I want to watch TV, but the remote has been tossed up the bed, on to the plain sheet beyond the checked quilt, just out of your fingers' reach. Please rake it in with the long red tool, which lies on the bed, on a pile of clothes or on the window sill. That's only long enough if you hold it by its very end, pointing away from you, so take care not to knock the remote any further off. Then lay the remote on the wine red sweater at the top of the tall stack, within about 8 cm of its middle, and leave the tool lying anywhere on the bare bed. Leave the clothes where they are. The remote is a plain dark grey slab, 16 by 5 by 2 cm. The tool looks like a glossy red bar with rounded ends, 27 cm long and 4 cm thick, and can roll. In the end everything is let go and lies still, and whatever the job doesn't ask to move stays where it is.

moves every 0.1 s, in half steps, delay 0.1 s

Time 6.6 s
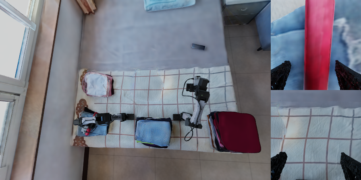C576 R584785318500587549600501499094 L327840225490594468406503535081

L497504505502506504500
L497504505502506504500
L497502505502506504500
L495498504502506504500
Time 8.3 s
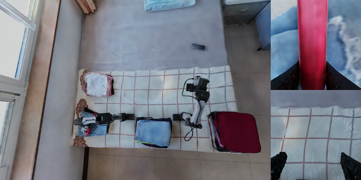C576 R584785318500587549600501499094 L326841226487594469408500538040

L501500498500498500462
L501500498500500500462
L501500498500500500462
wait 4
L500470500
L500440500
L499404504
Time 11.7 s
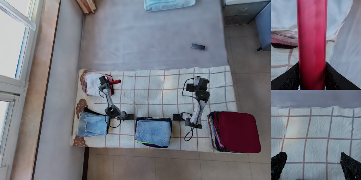C576 R584785318500587549600501499094 L378822341475589537484458589039

R478508526512492501500 L636478631543534493490
R461512548523486501500 L642484625543532490490
R447506566533482500500 L649488620540532486490
R434494574545478501494 L653492613540532483490
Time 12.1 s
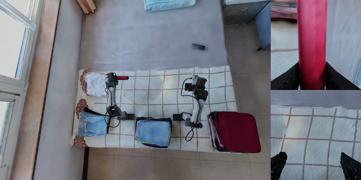C576 R581790321497587550600501504094 L400820356486583555499445583039

R429486578550478504494 L658496609538532482490
R425480573552478508493 L665494602538532479490
R420476570554478509500 L673488598539534478490
R414472561554478512500 L677484588540534476490
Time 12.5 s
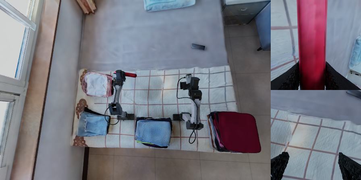C576 R569796330489577563598499519085 L426821369504574567510433574039

R410468553555478515500 L679482580538534475490
R409464543556478518500 L683480571538532472490
R409460536554476519500 L686478563538532472490
R409458526553476521500 L693470556538534468490
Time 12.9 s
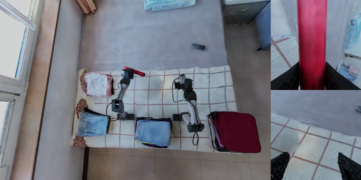C576 R557799335478566572595499530085 L449822375520566572515425565039

R406454519552476523500 L699460550540534464490
R412452509549476523500 L700452546543534461490
R418448504547478524500 L702440543544534459490
R436444503542482523500 L689428536545532458490
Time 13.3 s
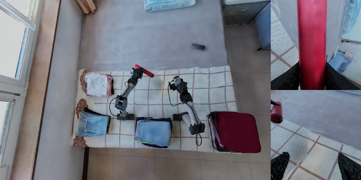C576 R543802335463551578590499543085 L479826377541555573516417554039

R445444500537486520500 L677420530543530457490
R465446503529490517500 L653422522539526459490
R477448502523494515500 L638426519537524462490
R489452502518498512500 L616432517532520466490
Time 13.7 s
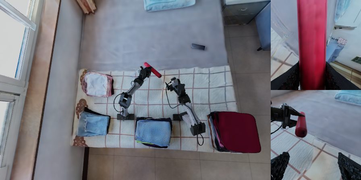C576 R537800335457543580588498548085 L498824379554543572511411544039

R491460499515498510500 L601436514530518469490
R492464497513498509500 L576442512527514474490
R492466497513498509500 L557446511522510478490
R492472497510498507500 L544448510519508482490
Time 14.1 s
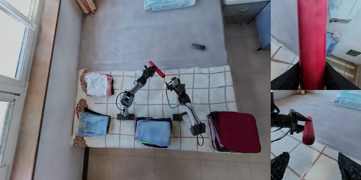C576 R537798336457539581588498548085 L507822379561535571507408539039

R491482499506498506500 L540450512518508483490
R496494499 L539454509518508483490
L539454509517508485490
L534460506516506487490
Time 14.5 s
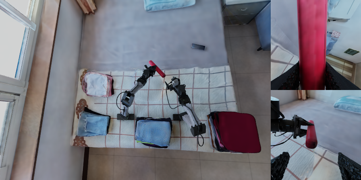C576 R536795336455534582587500549085 L509820380563531572504407536039

L524468504514504490490
L512476503510502492490
L502484504506500494490
L499492504
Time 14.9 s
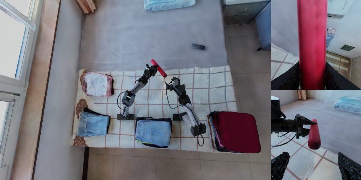C576 R536795335454534582587500549085 L513816380566524571501405531039

L498498503
L496502502
L496504502
L496504502
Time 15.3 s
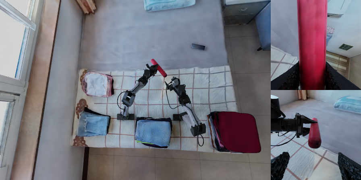C576 R536795335454534582587500549085 L513815381566523572500405531039

L496504502
L496504502
L496504502
L497502501
hold
R487516523498500499495
R475532546499498497495
R474532547
R469534554501498498495
R469518554507498500495
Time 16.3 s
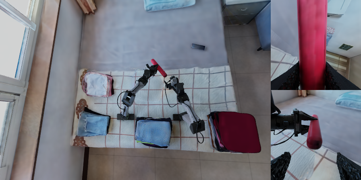C576 R534800340454538581587500549080 L513815381566523572500405531039

R472510549507500500500
R474508547507500500500
R476498544509500501500
R477494545509502501500
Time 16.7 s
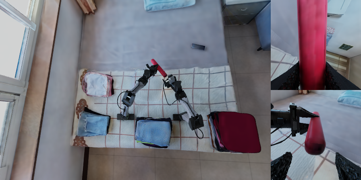C576 R530806345453539579586500550076 L513815381566523572500405531039

R478488541509502501500
R480482537511502502500
R483478537511502502500
R486482536511504502500
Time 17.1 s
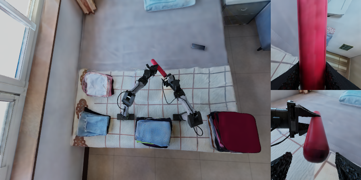C576 R528809348453539579586500551076 L513816380566524572500405531039

R484484535508504503500
R484486535508504503500
R486486536508504503500
R489482531509504501500
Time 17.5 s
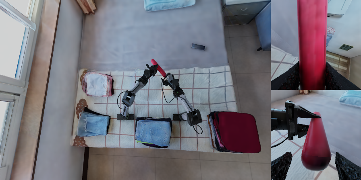C576 R527810350452538579586500552076 L513816380566524572500405531039

R491480525507504500500
R493478522507504500500
R493478522507504500500
R494482520506504502500
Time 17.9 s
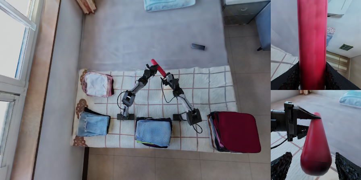C576 R526810351452538579586500552076 L513816380566524572500405531039

R494482520506504502500
R495486518504504501500
R497492512
R500498507
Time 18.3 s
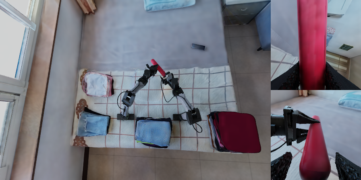C576 R525808353453536581586499551076 L513816380566524572500405531039

hold
hold
hold
hold
R500500500500500500460
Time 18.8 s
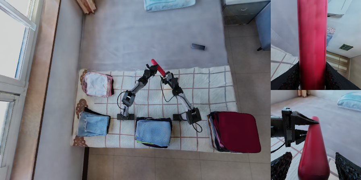C576 R525808354454536581587499550076 L513816380566524572500405531039

R500500500500500500460
R500500500500500500460
R498500499500498500460
R498500499500498500460
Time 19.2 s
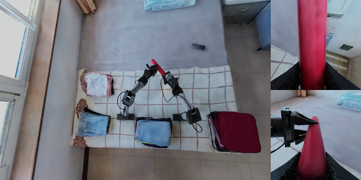C576 R526808354454536581587499550041 L513816380566524571500405531039

R498500499500498500460
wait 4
L500500500500500500540
L500500500500500500540
L500500500500500500540
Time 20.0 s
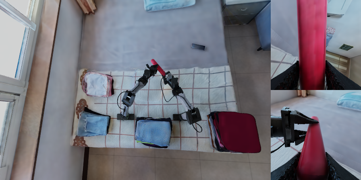C576 R526808354454536581587499550041 L513816380566524571500405531061

R501496498 L500500500500500500508
R501494498
R501494498
R499494497
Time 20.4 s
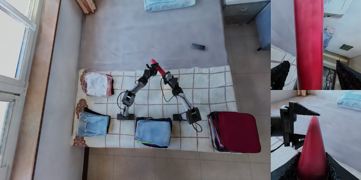C576 R526808354454536581587499550041 L513816380566524571500405531084

R499494497
R499494497 L482490481
R501494498 L463480461
R516488523502506501490 L446470440500500500506
R534484546500512500490 L439458433503500499506
R561478586500522500490 L437454436504500498506
R583480617498530499490 L435464438
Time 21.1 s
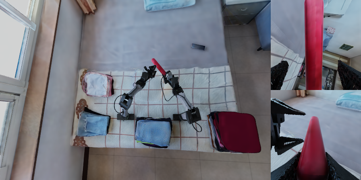C576 R528806358456535583588499547041 L506811372565524572500405531090

R601494627494534498490 L445480445
R608506624491534499490 L454490450
R617516613489534498490 L472502467
R623524608489536498490 L483514479497504505500
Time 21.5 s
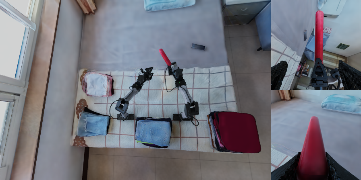C576 R543802378470535589594499533041 L498804365565521573498404529092

R630532600489536498490 L490522486494504506500
R636540595491538499490 L491526489494504506500
R642548587490538501490 L491528489494502506500
R648554581490538501490 L491526489494502506500
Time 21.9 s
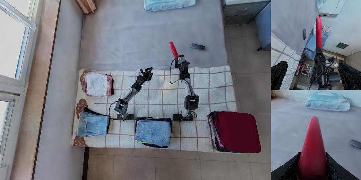C576 R563803395485537592599499517041 L498803364566520572498404529093

R652560572490538501490 L492524490496502507500
R654564564492536502490 L494512491
R655570552492536502490 L496504495
R657574546492536502490 L498502496
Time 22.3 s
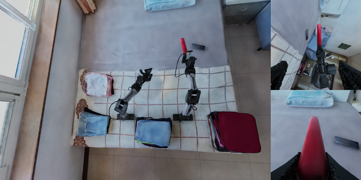C576 R586810406500539592600499500041 L497806363566523572500405531093

R647576535492534502490
R638574527493532503490 L500506500
R618568518494528501490 L500504500
R604560516494526501490
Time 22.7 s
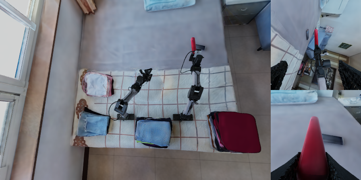C576 R609819412514541590599499485041 L497806362566524571501405531093

R582550514494520501490
R567542511497518501490
R544536505496514502490
R528532502496512502490
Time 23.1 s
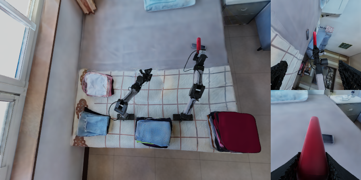C576 R620824414521542589597499478041 L497806362566524571501405531093

R518526502496508502490
R516526501497508501490
R515526503497508501490
R515526503497508501490
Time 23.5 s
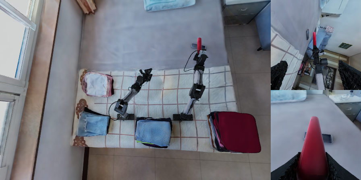C576 R621824414522542588597499476041 L497806362566524571501405531093

R513522502497508501490
R510514499
R507502500
R504494501
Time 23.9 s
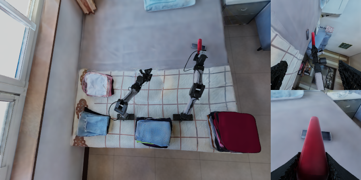C576 R623828414524544587596499474041 L497806362566524571501405531093

R502496501
hold
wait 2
R507516522493502503490
R515534543485504504490
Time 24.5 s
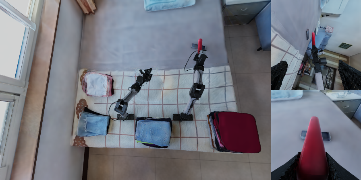C576 R623827415525543587596499473041 L497806362566524571501405531093

R517554547481504507490
R509584530475504510490
R501596503473504508490
R495590489476502508490
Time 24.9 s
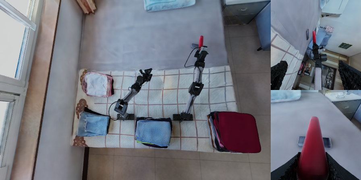C576 R627830424526544586596499471041 L497806362566524571501405531093

R491560485482502505490
R490532486491500503490
R489522483491500503490
R487518480491500503490
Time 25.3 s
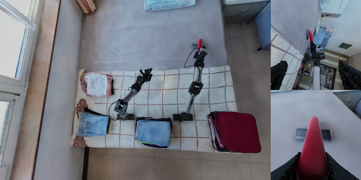C576 R627837423526550582595500470041 L497806362566524571501405531093

R483512472488498504490
R479508462485498504490
R475504450481498507490
R472500445479498506490
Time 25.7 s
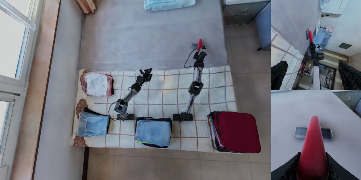C576 R627838422526550582595500470041 L497806362566524571501405531093

R470500440478498507490
R470500437478498507490
R469500434478498507490
R469500431477498506490
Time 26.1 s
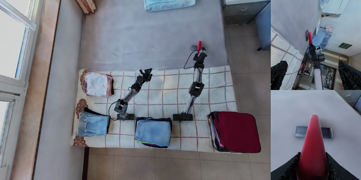C576 R625837416526554580595500469041 L497806362566524571501405531093

R467500430477498506490
R466500425476500508490
R465502422476500508490
R465504419477500509490
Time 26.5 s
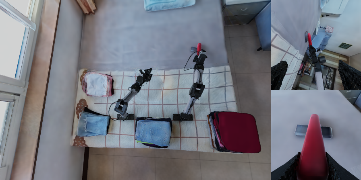C576 R623836410525557578595500469041 L497806362566524571501405531093

R463506418478498507490
R460508419479498506490
R459512418479498506490
R459514418482498505490
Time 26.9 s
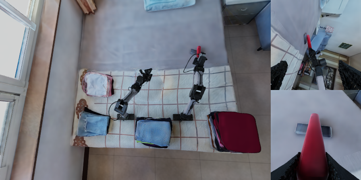C576 R621834402525561575595500469041 L497806362566524571501405531093

R454516417482498505490
R453516416482498505490
R453516416482496505490
R452516413482496505490
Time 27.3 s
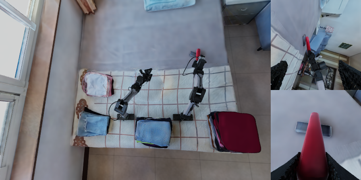C576 R618834393525563574595500468041 L497806362566524571501405531093

R453518411482496505490
R451518410482496505490
R450518409484496506490
R451520408484496506490
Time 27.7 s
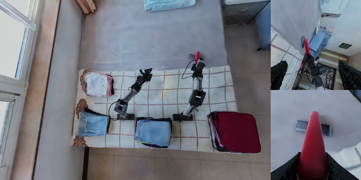C576 R615833384525564573595500468041 L497806362566524571501405531093

R449520406484496506490
R449520406482496505490
R450520405482496505490
R450522405482498505490
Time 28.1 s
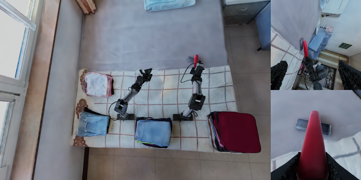C576 R611833374524565572595500468041 L497806362566524571501405531093

R452524401482498505490
R452524401482498505490
R452526401482496505490
R454526400482496505490
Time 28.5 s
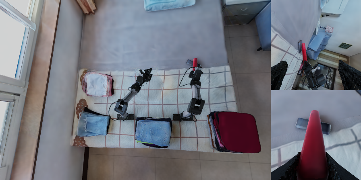C576 R606832363524567571595500468041 L497806362566524571501405531093

R454526400482496505490
R454528400481498507490
R460528419482498505490
R464530424481498504490
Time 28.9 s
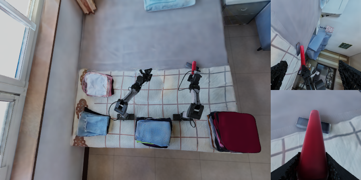C576 R602831355523567571595500468041 L497806362566524571501405531093

R466532427481496504490
R466534425481496504490
R468534426481496504490
R469534431481498504490
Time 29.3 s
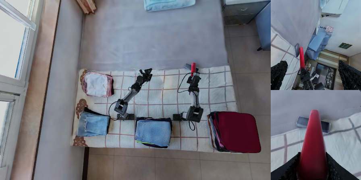C576 R600831350523567570595500468041 L497806362566524571501405531093

R471536435479498506490
R473536436479498506490
R473538436481496504490
R471538435481496504490
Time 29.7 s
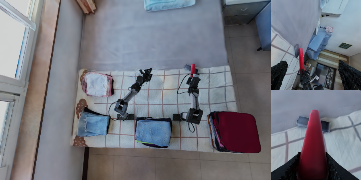C576 R599830347523568570595500468041 L497806362566524571501405531093

R473540439481496504490
R476538446481496504490
R477540451481496504490
R479540452481496504490
